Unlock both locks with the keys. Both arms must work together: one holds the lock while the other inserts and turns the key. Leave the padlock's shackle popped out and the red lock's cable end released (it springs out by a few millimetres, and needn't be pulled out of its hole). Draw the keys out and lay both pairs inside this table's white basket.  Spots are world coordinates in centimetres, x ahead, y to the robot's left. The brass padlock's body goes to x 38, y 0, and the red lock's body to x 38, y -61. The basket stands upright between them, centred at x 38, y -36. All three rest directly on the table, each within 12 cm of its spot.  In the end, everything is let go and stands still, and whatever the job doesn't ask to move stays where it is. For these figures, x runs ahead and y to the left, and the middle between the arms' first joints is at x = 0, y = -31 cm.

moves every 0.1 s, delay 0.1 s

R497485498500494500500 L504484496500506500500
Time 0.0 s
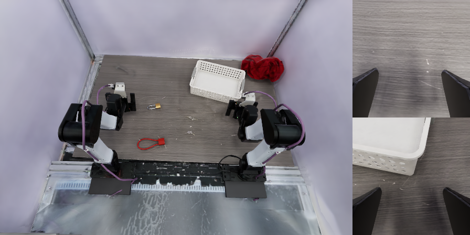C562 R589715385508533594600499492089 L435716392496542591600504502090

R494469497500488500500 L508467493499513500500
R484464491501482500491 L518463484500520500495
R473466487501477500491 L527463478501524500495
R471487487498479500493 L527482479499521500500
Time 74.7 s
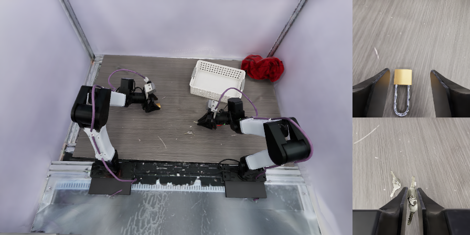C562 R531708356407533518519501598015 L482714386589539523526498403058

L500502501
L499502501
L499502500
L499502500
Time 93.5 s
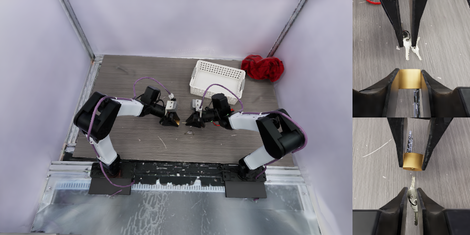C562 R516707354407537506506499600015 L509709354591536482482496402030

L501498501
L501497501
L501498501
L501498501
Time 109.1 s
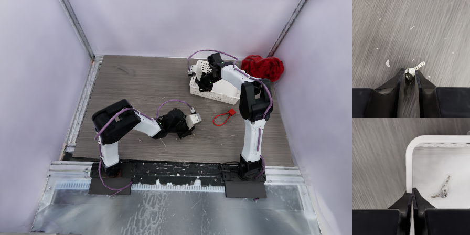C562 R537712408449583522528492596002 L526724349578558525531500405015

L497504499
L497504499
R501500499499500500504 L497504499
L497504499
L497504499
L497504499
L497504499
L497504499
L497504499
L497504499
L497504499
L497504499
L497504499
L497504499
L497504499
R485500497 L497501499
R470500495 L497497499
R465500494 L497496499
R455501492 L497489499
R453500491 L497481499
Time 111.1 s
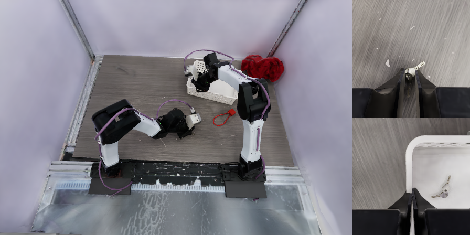C562 R533712407449583522528492596002 L526724349578558525531500405015

R463500496 L497480499
R463500495502503501500 L500470500
R461500493502504501500 L505460502501501497500
R469500497502504501500 L508461504502501495500
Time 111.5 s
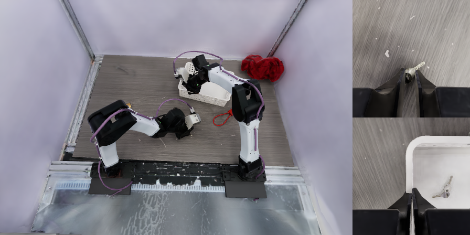C562 R520712403449584520526493596003 L523724347573564524532499405015

R465500493502503501500 L512461506504501493500
R463500491502503502500 L516464508505502491500
R462500486502503502500 L517465509506502490500
R459500481502502502500 L519464510506502489500
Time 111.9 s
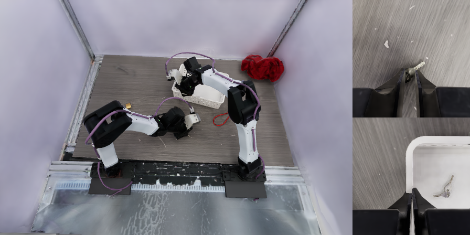C562 R511712400450584520527493596003 L520723346570568523533498406015

R461500477502502502500 L520462511507502488500
R465500475502503502500 L519465510506502489500
R472500473502503502500 L514474507505502491500
R478500471502503502500 L509486503503502494500
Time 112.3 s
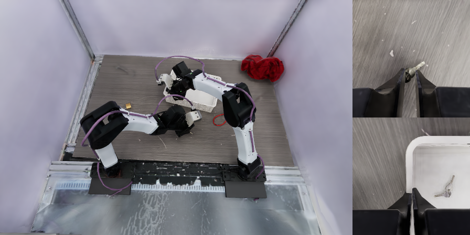C562 R500712393450584521526492596002 L523717348574563525533500406015

R483501473501503502500 L504497500501501497500
R487500475500503502500 L501501499
R490500479500503502500 L500503499
R493500481500503502500 L498504499
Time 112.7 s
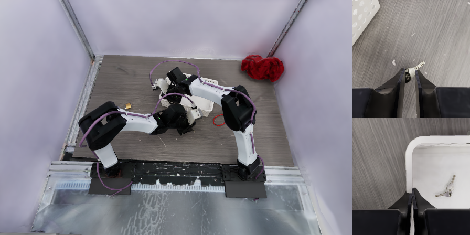C562 R496712386450584521526491596002 L526713349577559526532500405015

R493500482 L498505499
R493500483 L497506499
R495500487 L497506498
R496500490 L497506498
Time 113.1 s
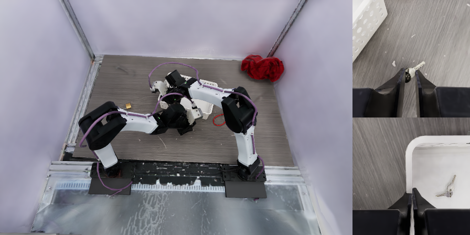C562 R494712382450584522527491596002 L526713349577558526531500405015

R497500492 L497506498
R497499493 L497505499
R497500493 L498504499
R497500494 L499503499
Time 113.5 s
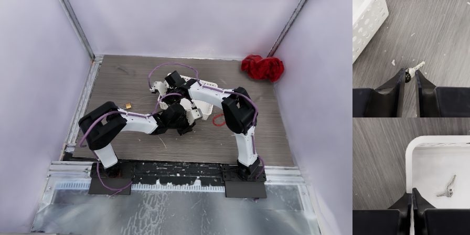C562 R494712381450584522528491596002 L526713349577558526531500405015

R498500496 L499503499
R499499498 L499503500
L499503500
L499502500
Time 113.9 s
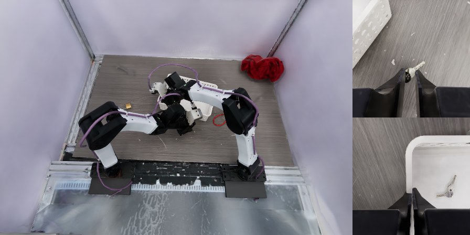C562 R494712380450583523529491595002 L525714349577559526531500405015

L499502500
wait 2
R499500500500500500540
R499500500500500500540
R499498501501499500540
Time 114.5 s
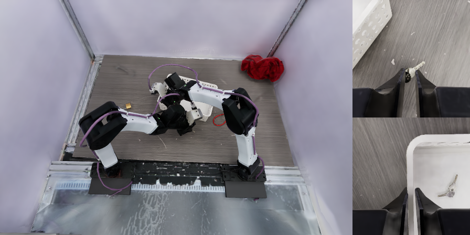C562 R494713379450584522530493595025 L525714349577559525531500405015

R498496505503499501516
R499496507503499501512
R499496507503499501500
R499496506503499501500
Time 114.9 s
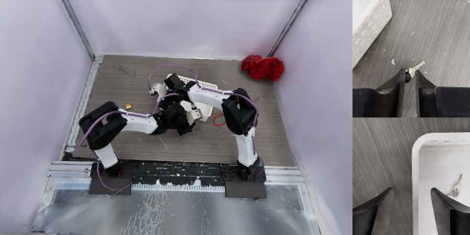C562 R494713378450584521530493595055 L525714349577559525531500405015

R499496506
R499496506
R499490505
R498484504
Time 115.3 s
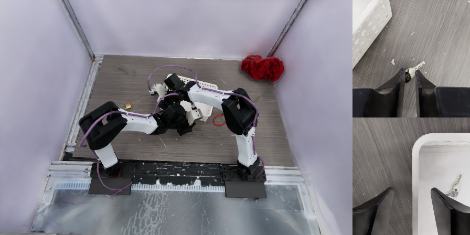C562 R494713378450584521529493596055 L525714349577559525531500405015

R498473504
R498463504
R499455503
R502453500
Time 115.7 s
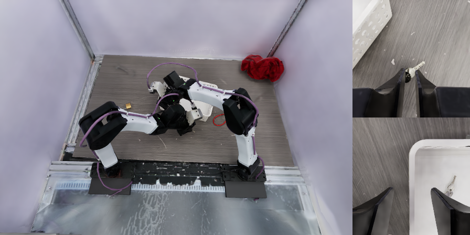C562 R492709380449583522528492596055 L525714349577559525531500405015

R511454505499501499500
R518455511498503499500
R524459516497503499500
R536470516497504498500
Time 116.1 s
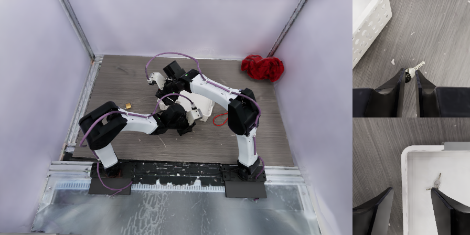C562 R493696383448582524529490595055 L525714349577559525531500405015

R544481513496503498500
R548489509495503498500
R535490504496501499500
R535491503497501499500
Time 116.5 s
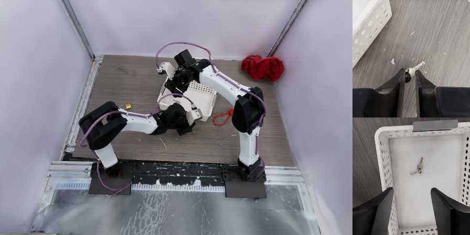C562 R504689390450582526535491593055 L525714349577559525531500405015

R536494501497500499500
R543496503496501499500
R536497501496501500500
R538496503496502500500
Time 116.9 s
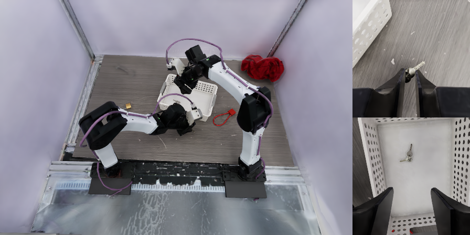C562 R515687394450582527537492593055 L525714349577559525531500405015

R537497500496501500500
R542497499496500500500
R533498497496500500500
R536498497496501500500 L502491510
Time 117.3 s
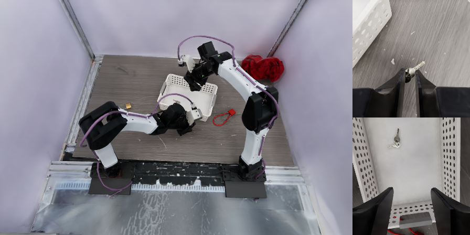C562 R526686397451582528540493592055 L525714349577559525531500405015

R536498495496500500500 L505481520
R542499494496500501500 L508471528
R534499493496500501500 L510471526
R536499492496501501500 L510472524501502499500
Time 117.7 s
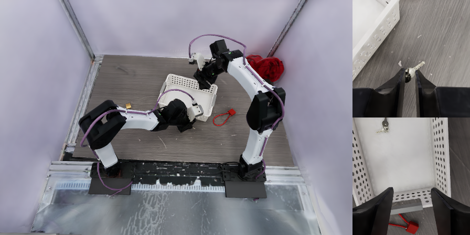C562 R538686399451583529542494590055 L526710354576560527534500406015

R535500491496500501500 L508476521499503501500
R540501489495500501500 L509472526499504502500
R532501489495500501500 L508475522500503500500
R535501490495501501500 L507478523500503500500
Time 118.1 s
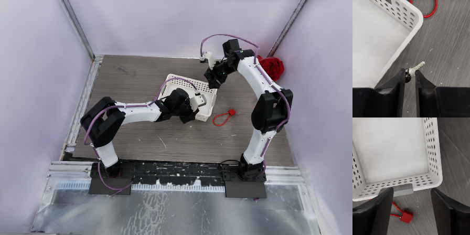C562 R550685400452582530545494589055 L529703362575560528534500406015

R534501488495500501500 L507482522499504501500
R539502488495500502500 L510480530498504501500
R532501488495500502500 L508481525499503500500
R533501488495500502500 L508484526500503499500
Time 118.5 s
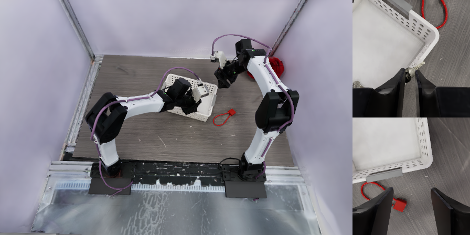C562 R560685400452583530547495588055 L531699369574561527534500406015

R532501487495500502500 L508490526499504500500
R536500488495500502500 L511491534499504500500
R529500490496500502500 L508491528500503499500
R531499491496500503500 L507498526500503499500
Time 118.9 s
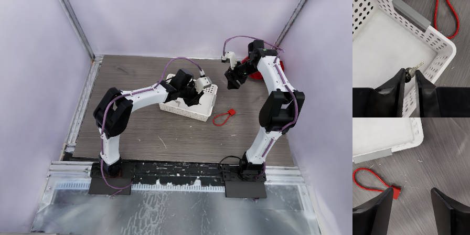C562 R574686399453583531550496587055 L534696380574562527535500406015

R530498493496500503500 L508504524500504499500
R536498495496500504500 L512508532501504499500
R528502495495501503500 L509505526501503498500
R514507493494499503500 L506514518501503498500
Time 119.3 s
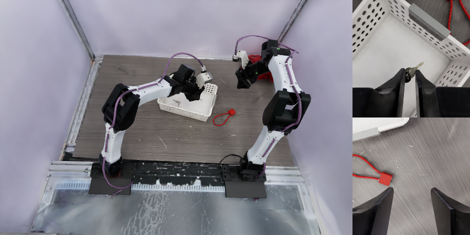C562 R585683399454582534552494585055 L535701388573563527535499406015

R498509491493498504500 L505520511501504498500
R492507492494497504500 L508523510502504497500
R492506494494498504500 L508528509502504496500
R493506494494498504500 L506526508503503496500
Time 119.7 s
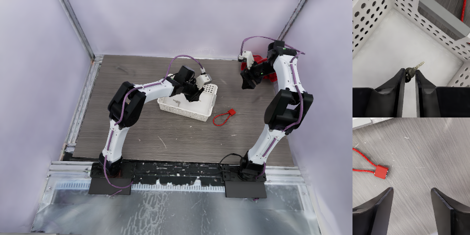C562 R589684398454583533552495585055 L536709391572565525534498406015

R494506495495499503500 L505520506503503496500
R495504496497499502500 L506514506504503495500
R496500498 L507508506504503495500
R498499499 L506506505504503495500
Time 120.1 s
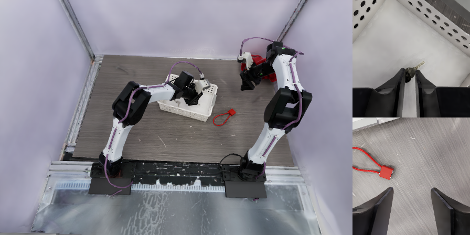C562 R588685397452583529552500586055 L535718391572565525534498406015

L506504505503503496500
L505504504503503496500
L505504504503503496500
L504505503502502496500
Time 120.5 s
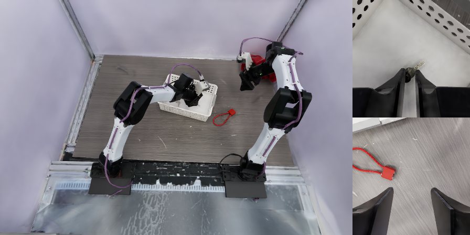C562 R587685397451583528551501586055 L536721392572565525534498406015

L504504503502502496500
L504503503502502497500
L504500503502502497516
L504498503502502497516
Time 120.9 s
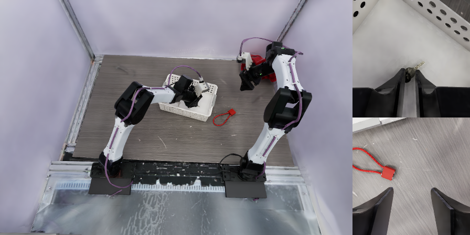C562 R587685397451583528551501586055 L536723392572564525534499406015

L504498503502502497514
L503498503502502497500
L503498503501502497500
L503499502501502498500
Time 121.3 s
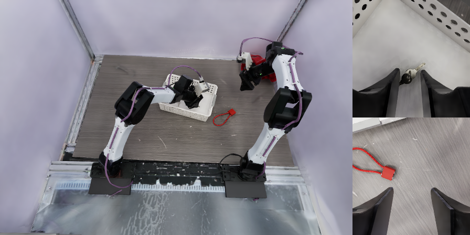C562 R587685397451583528551501586055 L536723392573563526534499406030

L502499501
hold
L501498501
L501498501
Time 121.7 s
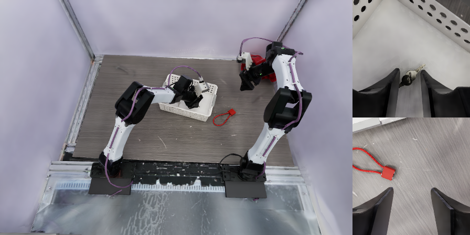C562 R587685397451583528551501586055 L537723392574562525533499405030

L500498501
hold
L500493501
L500487501
L500472501
L501458501
L501444501
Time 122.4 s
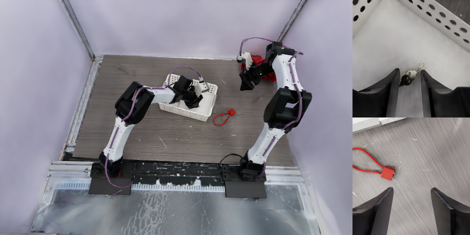C562 R587685397451583528551501586055 L536723392574562525532499405030

L502431501
L501424501502500498500
L500424500
L492430491
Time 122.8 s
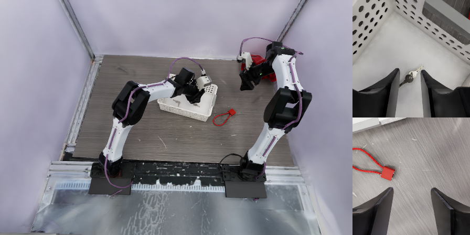C562 R587685397451583528551501586055 L538710394574562525532499405030

L483437481
L472449470
L468458468
L467471467
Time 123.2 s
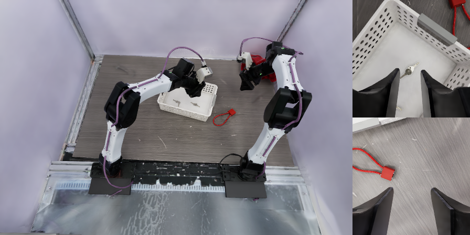C562 R587685397451583528551501586055 L535694391575561525532500405030

L477482476
L481488480
L484490482
L482490481
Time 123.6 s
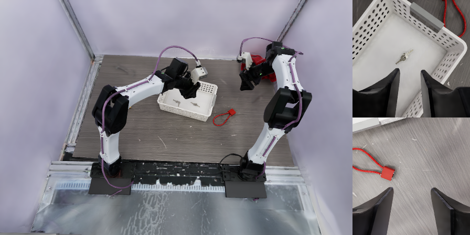C562 R587685397451583528551501586055 L528690385575561525532499405030

L484484483
L486481485
L488483486
L488487486
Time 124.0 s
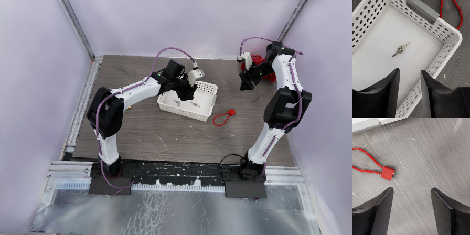C562 R587685397451583528551501586055 L525689382575562525532499405030

L488489486
L487490487
L489489489
L491489491
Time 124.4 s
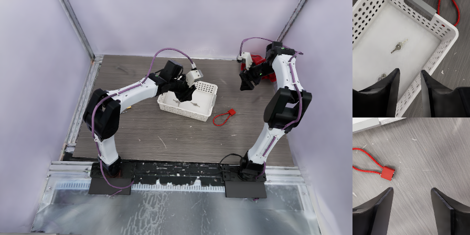C562 R587685397451583528551501586055 L523688380575562525532499405030

L493490492
L494492492
L494492492
L495492493
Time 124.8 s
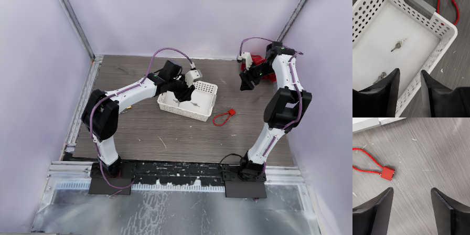C562 R587685397451583528551501586055 L522687379575562525532499405030

L497494495
L499499497
L500504499
L500505500
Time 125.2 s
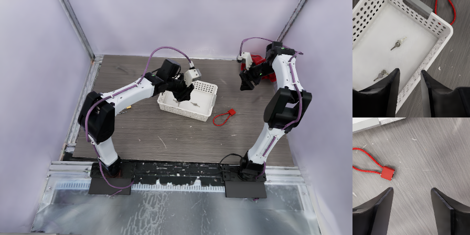C562 R587685397451583528551501586055 L521684378575561525532500405030

L501503500
L501503501
L501503501
L501503501
L501503501
L501502501
L501502501
L501502501
L501502501
L501502501
L501502501
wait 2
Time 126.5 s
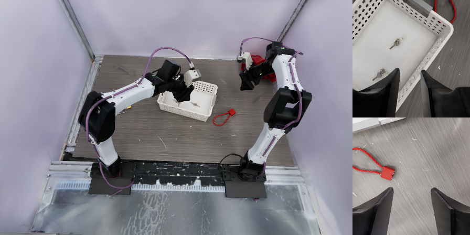C562 R587685397451583528551501586055 L521685378575562525532499405030

hold
hold
hold
hold
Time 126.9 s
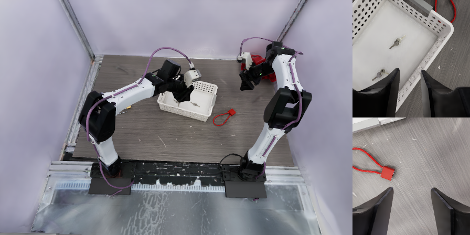C562 R587685397451583528551501586055 L521686378575562525532499405030

done
